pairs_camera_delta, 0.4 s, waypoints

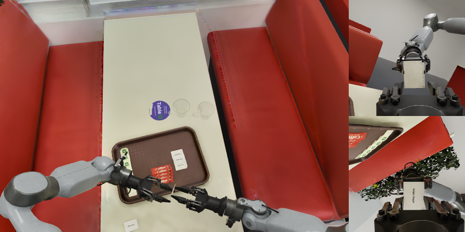R 4 290 1096, -95 -25 17, -28 54 -80, 42. L -17 306 1111, 94 31 -13, -29 54 -79, 53. Camera 1308, -1 -50 -87

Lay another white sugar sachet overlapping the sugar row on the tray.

R: position x=+28 y=+10 z=-4 rotation rx=+0.0 ry=-0.1 rz=+0.0 grip=-42 | L: position x=-28 y=-9 z=+5 rotation rx=+0.2 ry=-0.2 rz=+0.0 grip=+1
